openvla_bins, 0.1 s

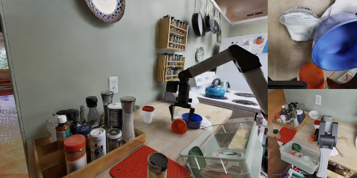R 240 164 632, -12 99 -3, 89 9 -45, 74. Camera 336, 1 -98 -19

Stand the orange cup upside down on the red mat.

128 129 129 128 128 128 254
